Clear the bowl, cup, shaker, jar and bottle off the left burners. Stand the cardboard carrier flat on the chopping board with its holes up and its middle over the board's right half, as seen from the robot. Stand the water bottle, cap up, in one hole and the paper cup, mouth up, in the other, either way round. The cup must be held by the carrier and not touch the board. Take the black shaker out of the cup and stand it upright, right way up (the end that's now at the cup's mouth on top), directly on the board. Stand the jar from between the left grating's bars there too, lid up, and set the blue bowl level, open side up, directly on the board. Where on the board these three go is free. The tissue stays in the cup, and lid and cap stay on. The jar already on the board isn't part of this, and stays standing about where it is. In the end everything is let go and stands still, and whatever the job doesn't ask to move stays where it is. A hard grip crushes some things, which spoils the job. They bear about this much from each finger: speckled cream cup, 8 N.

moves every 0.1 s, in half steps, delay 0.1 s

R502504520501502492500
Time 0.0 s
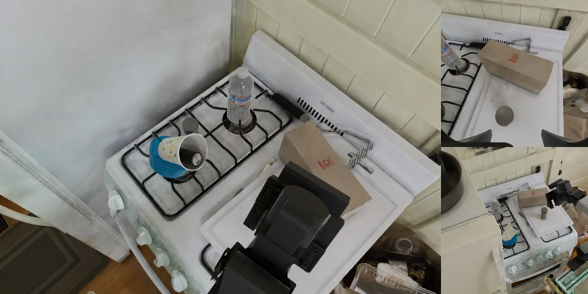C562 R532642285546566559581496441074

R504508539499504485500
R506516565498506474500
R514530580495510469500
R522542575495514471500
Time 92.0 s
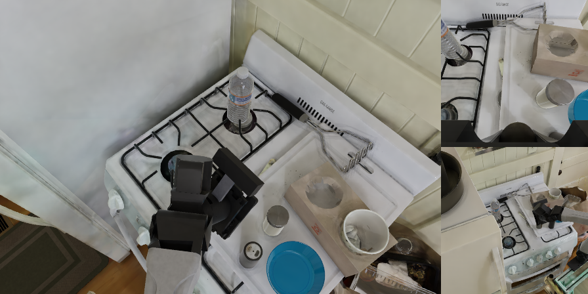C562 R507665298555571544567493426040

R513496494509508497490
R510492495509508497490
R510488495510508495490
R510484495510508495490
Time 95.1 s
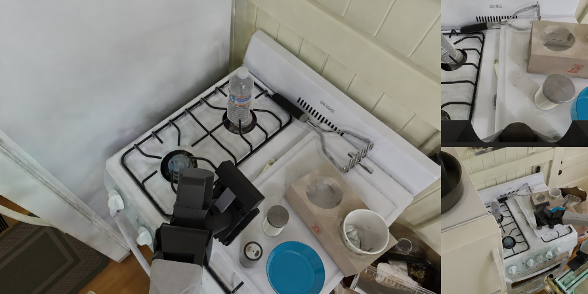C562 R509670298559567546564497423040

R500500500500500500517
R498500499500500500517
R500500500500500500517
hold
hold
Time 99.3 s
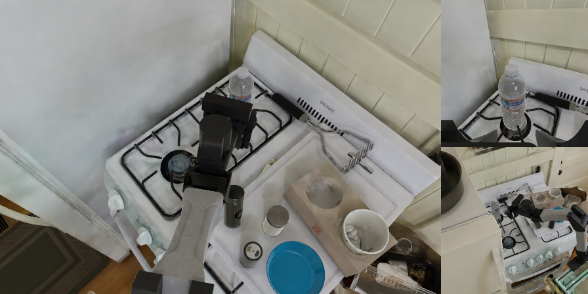C562 R509661354529524593596498471057

R498504520501494496500
R498504518501494496500
R498504518501494498500
R498506518
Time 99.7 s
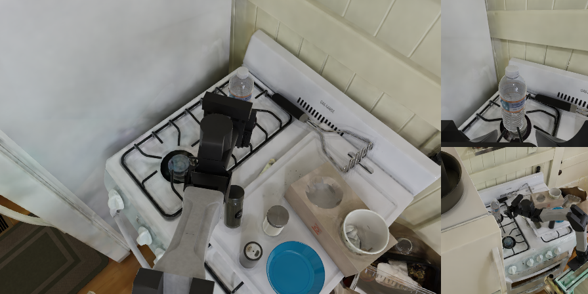C562 R509661355528523593596498472057

R498506514
R498504506
hold
hold
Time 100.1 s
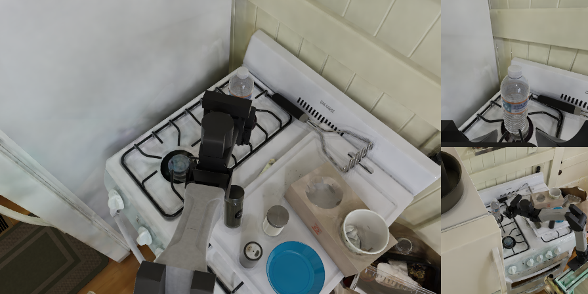C562 R509662356526523594596497474057

hold
hold
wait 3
R505502516500502500517
R510502535500502500517
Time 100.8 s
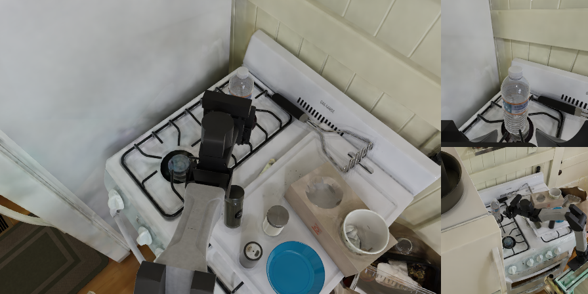C562 R509661357526523594596497474065

R514506549500502500508
R515516551
R513526544494500500500
R514530542491500501500
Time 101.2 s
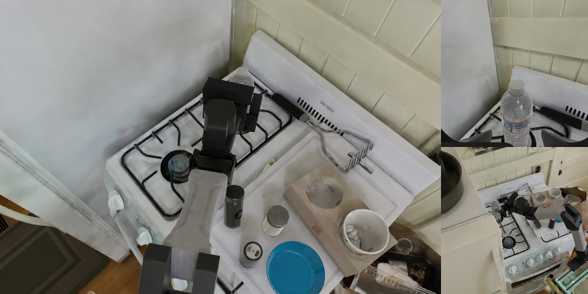C562 R511660367527518595596498473074

R512534535489500501500
R509534530489500503500
R503534516489500503500
R502536513489500503500
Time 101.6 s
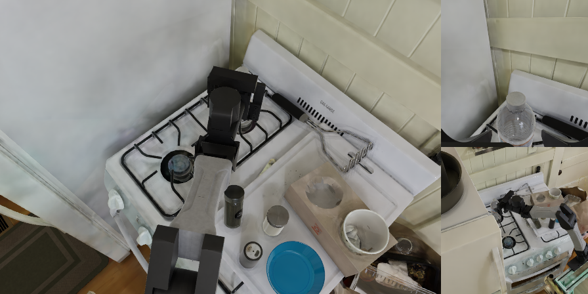C562 R513660373527518595596498473074

R502534513489500503500
R503534516489500503500
R502532507489500503500
R501534504489500503500
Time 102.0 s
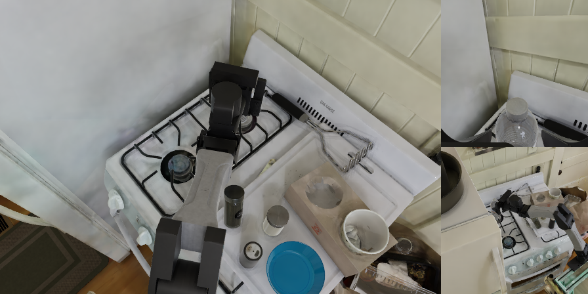C562 R514661377527518595596498473074

R503534505489500503500
R503532509491500501500
R503534511489500503500
R502534507489500503500
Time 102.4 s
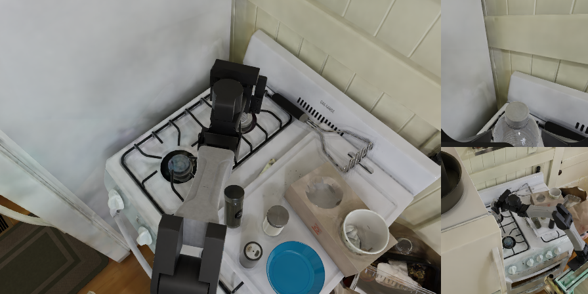C562 R515662379527518595596498473074

R501532503489500503500
R499532496489500503500
R500530494489500503500
R497530495491500501500
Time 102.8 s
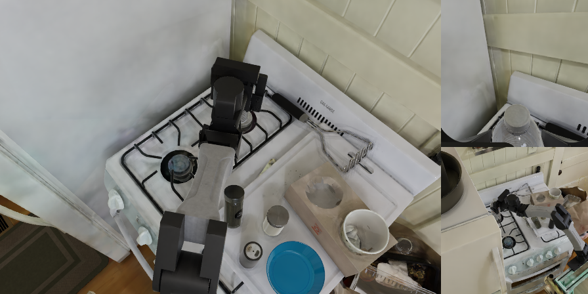C562 R515662380527519594596498473074

R497530495491500501500
R497526495491500501500
R497524495493500502500
R497516497
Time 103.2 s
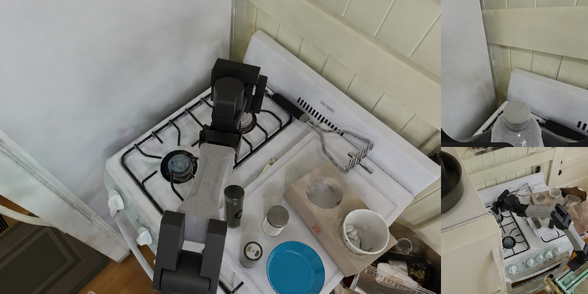C562 R515665379527522594596497473074

R499506497
hold
hold
hold
R498502499500500500460
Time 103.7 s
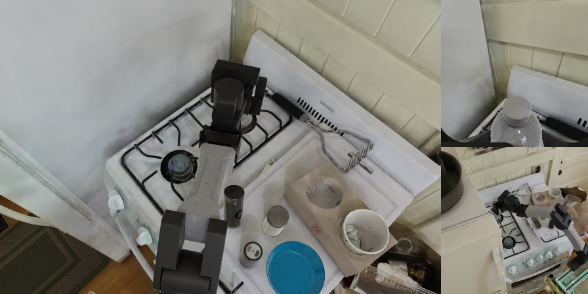C562 R515665379527523594596497473074

R498502499500500500460
R501502498500500500460
R501502498500500500460
R500502500500500500460
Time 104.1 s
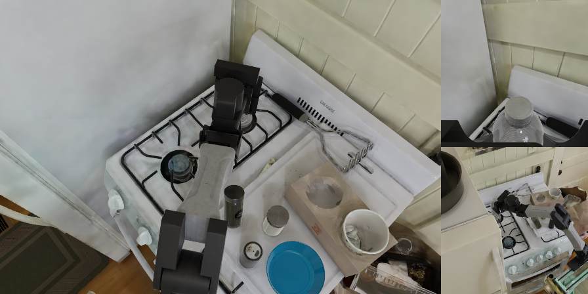C562 R515665379526522594596497474051

R501502498500500500460
R501502498500500500460
hold
hold
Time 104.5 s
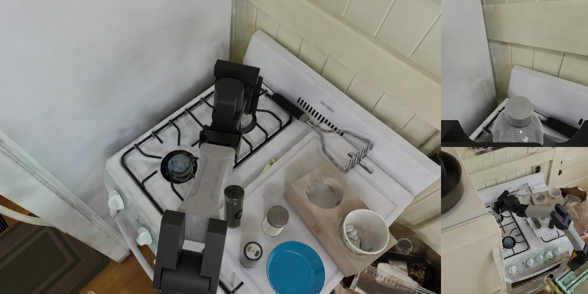C562 R515665379526522594596497474051

hold
hold
R501482498
R501462498
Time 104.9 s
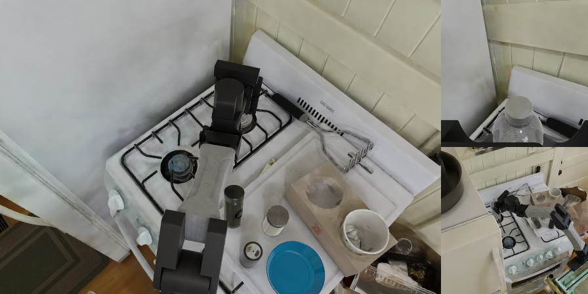C562 R515665379526522594596497474051

R501436498
R501412498
R500378500
R501346503507500498490
R502348507514500496490
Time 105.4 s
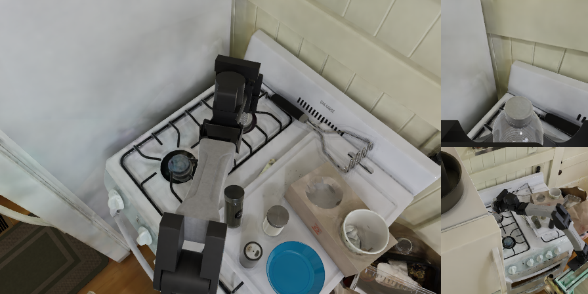C562 R514664378525532591597497475051

R508324501521502494490
R509350499523504495490
R512326496525504494490
R515332501530504493490
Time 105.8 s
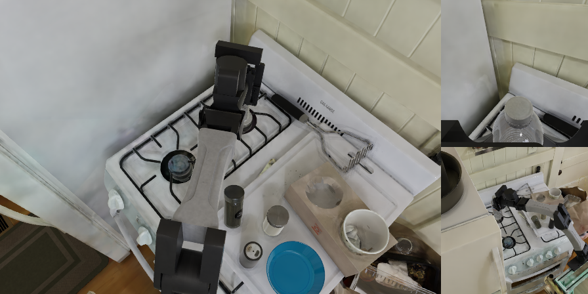C562 R514658377524538589597497475051

R515334505534504492490
R515350511537504491490
R526342485532508492490
R525342487534508492490
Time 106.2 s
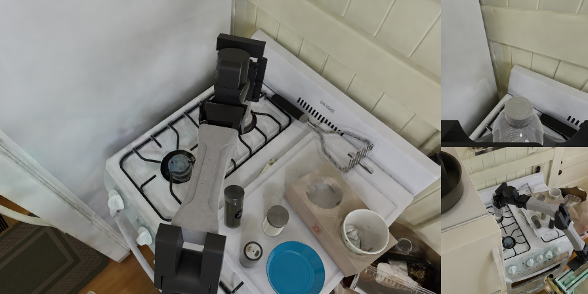C562 R515654376525539589597497474051

R524336491537508491490
R520328498541506490490
R511322504544504489490
R506320506545504490490
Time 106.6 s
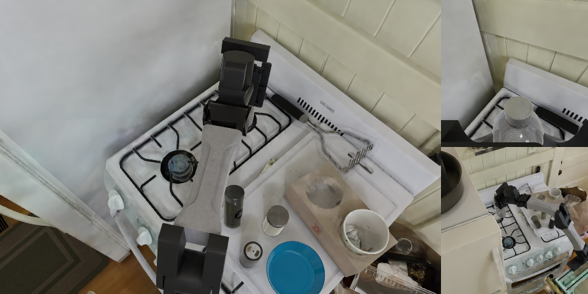C562 R517656374526543587596496473051

R506320506545504490490
R504324506544502489490
R503338505541502490490
R517342480535506490490
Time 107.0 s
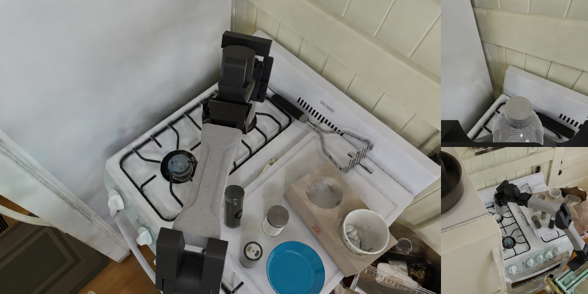C562 R518645374528535590596497471051

R525378468525508494490
R531422462511510497490
R530478478502508501490
R522524497493506502490
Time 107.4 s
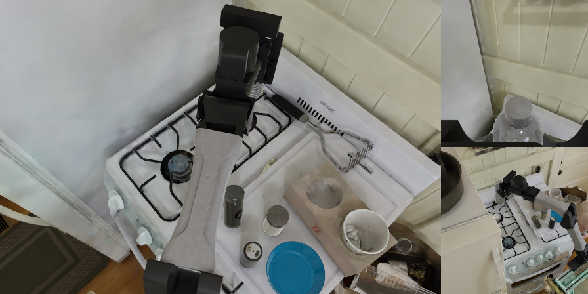C562 R521620368533518593594498467051

R510560508486502504490
R502570513484500503490
R502568513486498504490
R501566515486498504490
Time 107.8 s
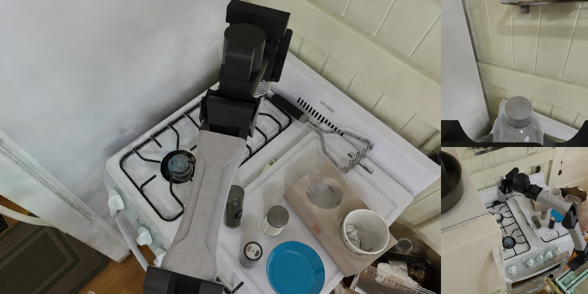C562 R522619367534517592594497466051

R500566513486498504490
R498566514486498504490
R500562513486498504490
R502552513489498503490
R499536508493498502490
R497514501
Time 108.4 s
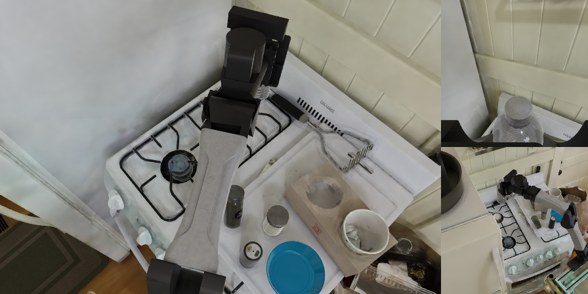C562 R522628369534524591594497466051

R498492499
R498478499
R498474499506500500490
R500474500506500500490
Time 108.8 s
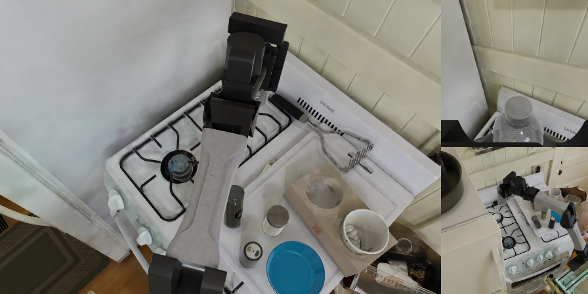C562 R522630369534526591594497466051

R500476500507500498490
R500476500507500498490
R500476500
R500476500
R500476500
R500476500
R500478500
R501480498
R501484498
R499488496
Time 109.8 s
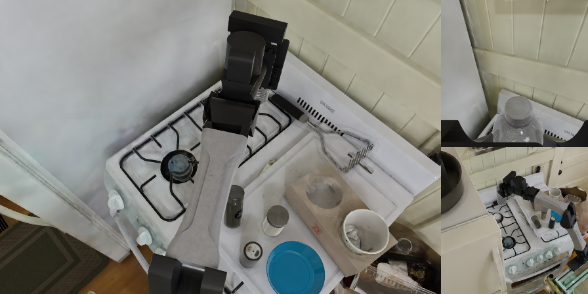C562 R522629369534524591594497466051

R499490496
R499492496
R512490477500504500490
R524490457500508500490
R538492435500514500490
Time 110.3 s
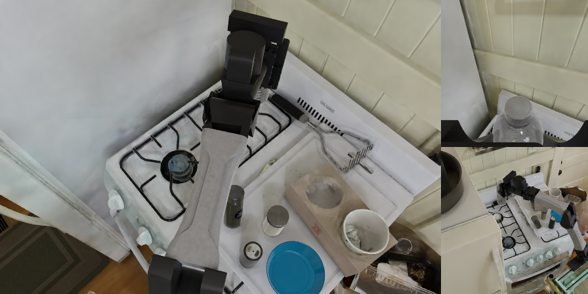C562 R522627368534523591594497466051

R552498418497518501490
R557508422497520501490
R560518425496522501490
R558528426495522503490
